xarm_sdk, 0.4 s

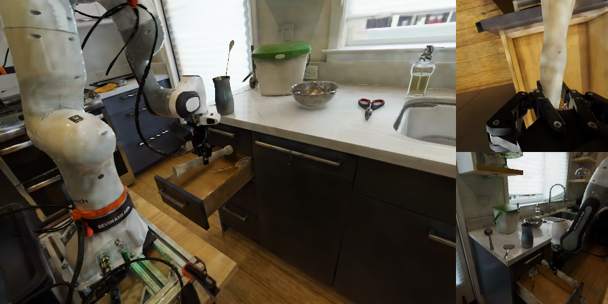R 406 89 -124, -7 1 -100, 22 98 0, 35. Camera -89 -562 369, 61 61 -50, 65 -75 -13
arm.set_servo_cartesian([406.5, 89.0, -124.0, -179.8, -3.8, 167.3])
arm.set_gripper_position(335)

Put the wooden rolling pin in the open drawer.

arm.set_servo_cartesian([448.2, 93.4, -230.1, -179.8, -2.7, 169.5])
arm.set_gripper_position(2)
